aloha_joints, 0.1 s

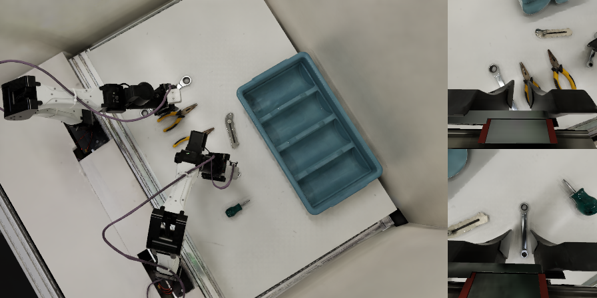R joints 46 118 79 -48 45 86, 336 -99 29, 53 -47 -70, -67 -75 -1, 44. L joints -22 71 31 5 -1 0, 315 183 89, 76 -28 -58, -36 -93 -2, 34. Camera 294 -176 1340, 6 10 -99, 85 -52 0
[-0.390, 1.241, 0.536, 0.079, -0.024, 0.000, 0.41, 0.799, 2.056, 1.377, -0.837, 0.789, 1.504, 0.51]

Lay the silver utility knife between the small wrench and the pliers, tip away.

[-0.360, 1.392, 0.689, -0.035, 0.240, 0.207, 0.41, 0.805, 2.073, 1.341, -0.810, 0.786, 1.500, 0.50]
